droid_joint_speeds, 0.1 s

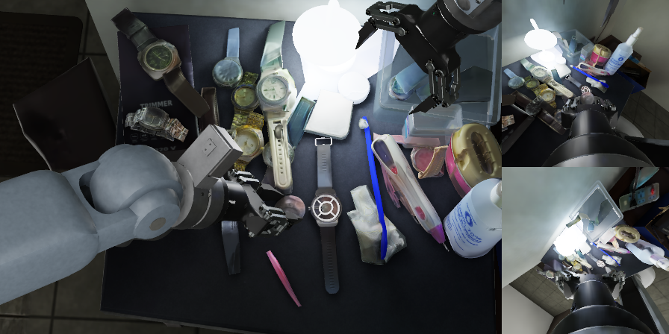R joints -8 53 -23 81 167 -8 88, 504 -135 219, -6 34 -94, -77 -61 -17, 103. L joints 15 -46 57 -99 -68 34 0, 374 -19 86, 13 -59 -80, -80 -54 26, 43. Camera 115 36 1101, 30 0 -95, -1 -100 0

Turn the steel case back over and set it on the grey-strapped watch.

[0.00, 0.00, 0.00, 0.00, 0.00, 0.00, 0.00, 0.00, -0.04, -0.36, 0.22, -0.04, 0.11, 0.36, -0.71, 0.62]
